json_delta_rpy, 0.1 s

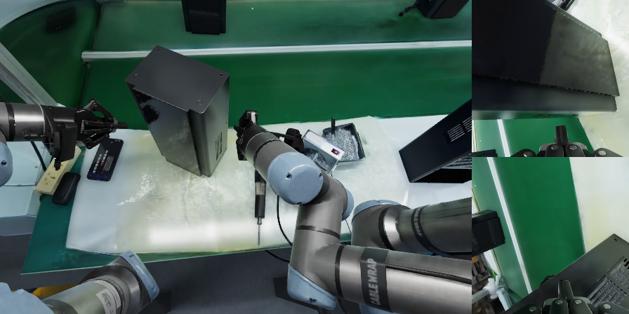R 430 -75 216, 75 17 -63, -66 19 -73, 1. L 466 231 213, 33 -72 -62, -52 41 -75, 1. Camera 77 0 753, 44 -10 -89, -11 -99 5

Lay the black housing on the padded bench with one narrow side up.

{"right": {"position": {"x": 3.4, "y": -1.9, "z": -1.9}, "rotation": {"roll": 0.1, "pitch": 0.9, "yaw": 2.0}, "grip": 0.00}, "left": {"position": {"x": -3.9, "y": -4.2, "z": -0.7}, "rotation": {"roll": 0.7, "pitch": 0.9, "yaw": 3.2}, "grip": 0.00}}
